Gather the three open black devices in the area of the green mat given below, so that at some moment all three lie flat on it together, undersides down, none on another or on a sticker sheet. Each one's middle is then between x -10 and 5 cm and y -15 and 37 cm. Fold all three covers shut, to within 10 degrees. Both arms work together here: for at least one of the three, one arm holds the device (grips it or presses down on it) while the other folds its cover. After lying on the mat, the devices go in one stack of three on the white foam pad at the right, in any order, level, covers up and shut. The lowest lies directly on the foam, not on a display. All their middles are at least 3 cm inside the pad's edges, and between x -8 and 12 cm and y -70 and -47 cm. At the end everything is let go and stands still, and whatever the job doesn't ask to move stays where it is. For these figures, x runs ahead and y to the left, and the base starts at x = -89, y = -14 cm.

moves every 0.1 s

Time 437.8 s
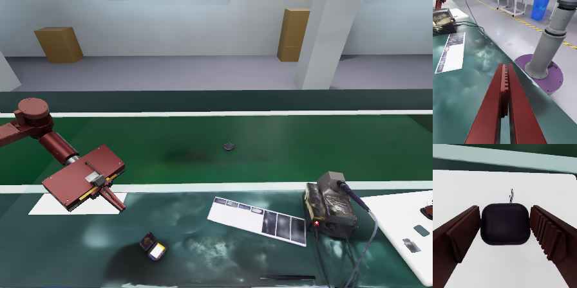C538 R675646346489577563599500516049e690551215 L443617325575547454447501415000e348576279 E500538

R499503500
R499503500
R500502500
R500502501
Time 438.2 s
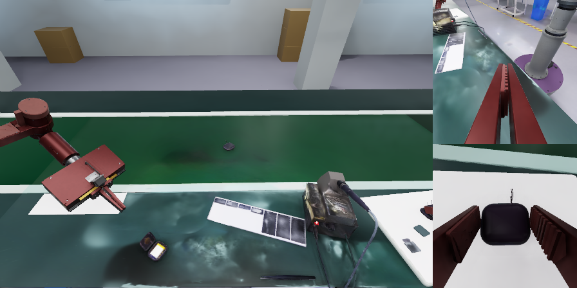C538 R674646347489576564599501516049e690551215 L443617325575547454447501415000e348576279 E500538

R500503500
R499503500
R499503500
R499502500
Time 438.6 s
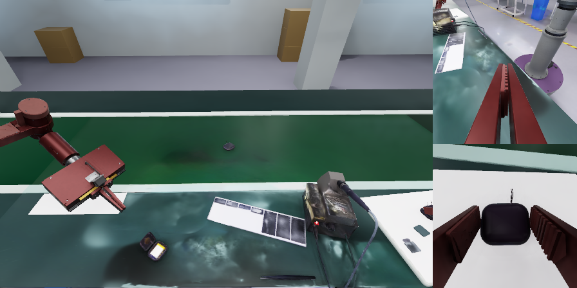C538 R674647347489576564599500516049e690551216 L443617325575547454447501415000e348576279 E500538

R500502500
R500503501
R500503501
R500503500
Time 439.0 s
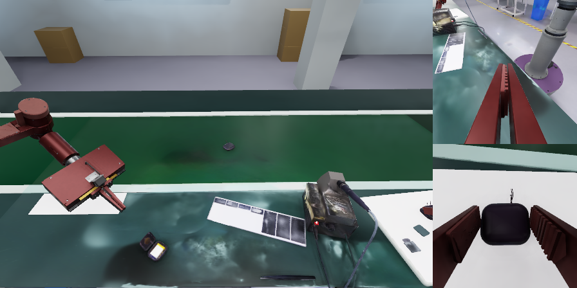C538 R674648347489576564599501516049e690551216 L443617325575547454447501415000e348576279 E500538

R500500500
R500500500
hold
hold
R500500500500500500521
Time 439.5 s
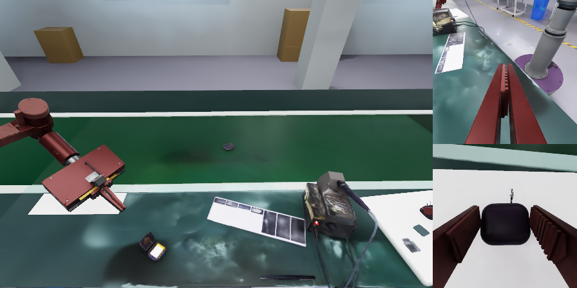C538 R674648347489576564599501516052e690551216 L443617325575547454447501415000e348576279 E500538

R500500500500500500521
R495487501500499500514
R491473501
R475467502499497499500
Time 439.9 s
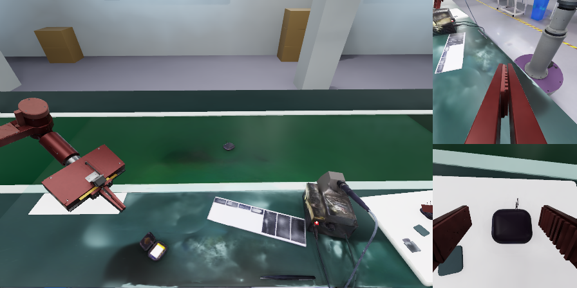C538 R671642346488577563598500518069e690551215 L443617325575547454447501415000e348576279 E500538

R460468501498494499500
R454468502498492499500
R455468502498493499500
R455468503498493499500
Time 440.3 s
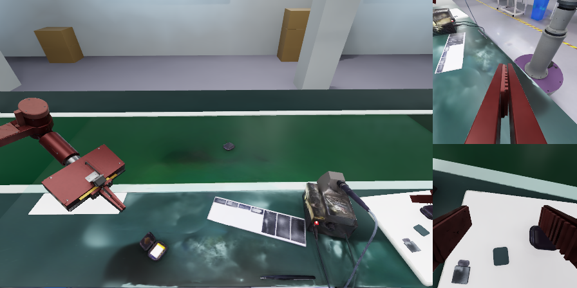C538 R653629347483579559596500527069e690550216 L443617325575547454447501415000e348576279 E500538

R454469502498493499500
R454469502498493499500
R454469502498493499500
R454469502498493499500
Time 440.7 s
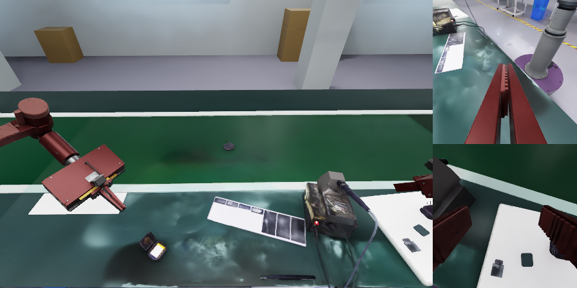C538 R634616347479582554593500536069e688547224 L443617325575547454447501415000e348576279 E500538

R454469502498493499500
R453469502498493499500
R453469502498493499500
R454470501498493499500
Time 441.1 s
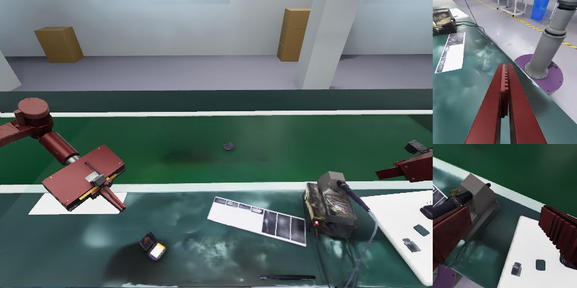C538 R615603348475584549589500545069e685543235 L443617325575547454447501415000e348576279 E500538

R454470501498493499500
R465477501498495499500
R475484501499496499500
R488492501
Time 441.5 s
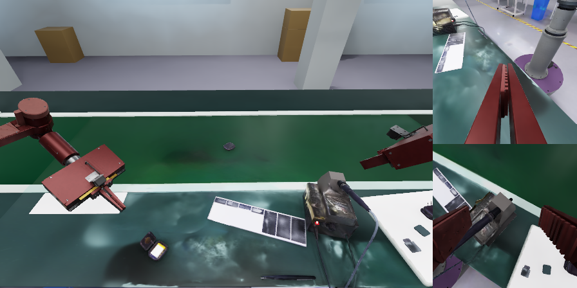C538 R602594348473585545586500552069e681538244 L443617325575547454447501415000e348576279 E500538

R497498500
hold
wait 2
R497502502e498499504
R488507506500500499500e494498513
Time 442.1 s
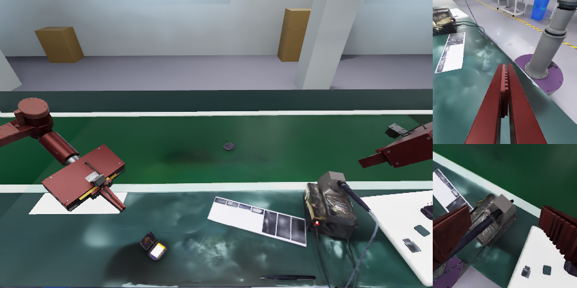C538 R600594349473585545586500552069e680537247 L443617325575547454447501415000e348576279 E500538

R474513511500499497500e487496526
R460520514500497496500e479495538
R446525516501496496500e471495546
R434530515501495496500e462497553
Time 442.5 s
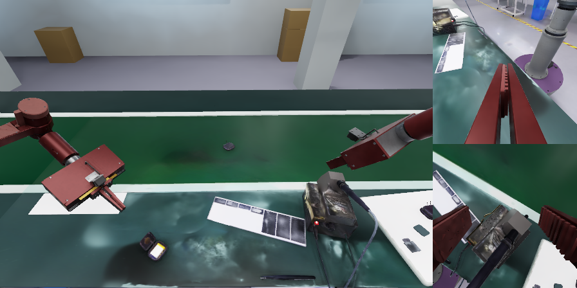C538 R582602355476586545584495554069e670536262 L443617325575547454447501415000e348576279 E500538

R421535511502493496500e453500557
R409539505503491497500e444504558
R400541496503490499500e437509556
R392542485502489500500e430513552
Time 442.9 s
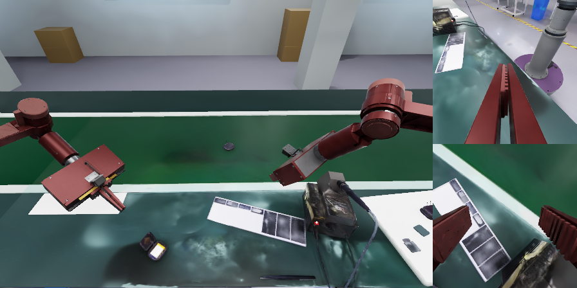C538 R544618357473585546577490563069e647538285 L442617325575547454447501415000e348576279 E500538

R388542472502487502500e426517545
R386539460502486504500e424520537
R390535451501487505500e424521529
R397530443500487506500e427521520
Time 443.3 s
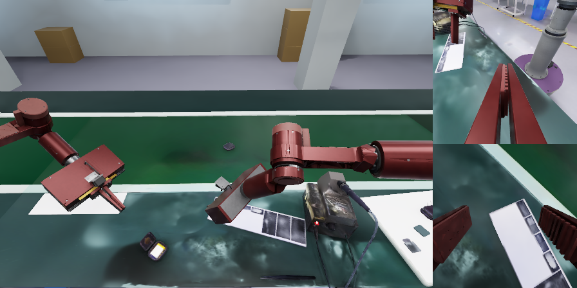C538 R498633340460581542565493576069e616545300 L442617325575547454447501415000e348576279 E500538

R408525440500488506500e434521513
R421519441499489506500e442519507
R436514447499490506500e453515503
R455509459499493504500e466511500
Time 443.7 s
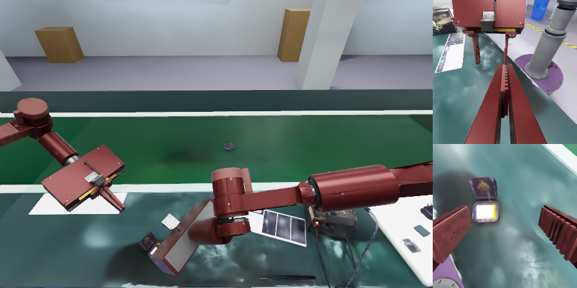C538 R467640318447578535554499584069e594552303 L442617325575547454447501415000e348576279 E500538

R474505475500496502500e480506500
R490502490e492502500
R498501498
hold
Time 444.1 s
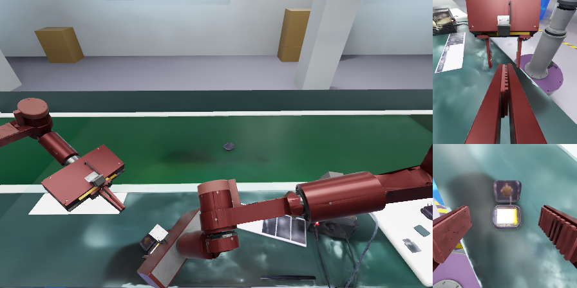C538 R463641313445577533552499586069e589554303 L442617325575547454447501415000e348576279 E500538

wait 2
R496514504e494505500
R488538510e481513499
R487542511e478514498
R493522504e488507499
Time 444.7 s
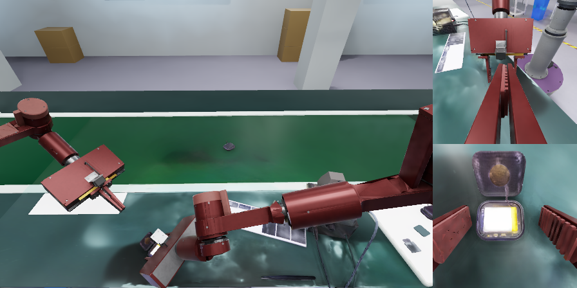C538 R460654318446577534552499585069e584557302 L442617325575547454447501415000e348576279 E500538

R498505500
hold
hold
hold
R500500499499500500460
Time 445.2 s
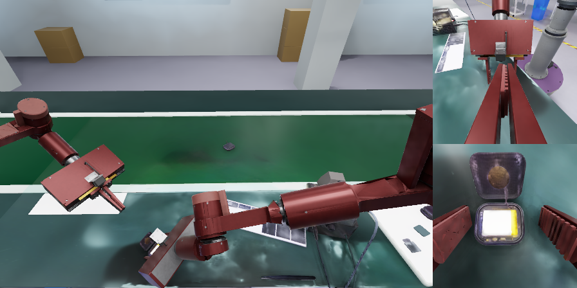C538 R459654318446577533552500585059e584558302 L442617325575547454447501415000e348576279 E500538

R500499499499500500460
R500500500500500500460
R500500501500500500460e502505500
R500500500500500500460e502505500
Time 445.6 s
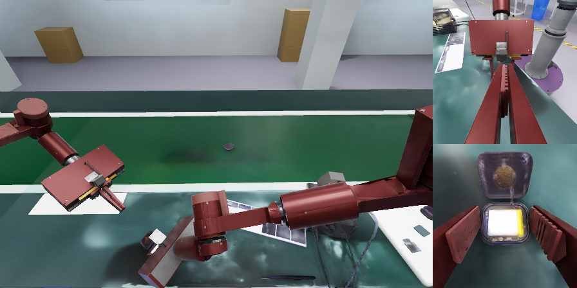C538 R459654317445577533552500586049e584558302 L442617325575547454447501415000e348576279 E500538

hold
hold
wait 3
L507529501e506510503
L518585498e518527507
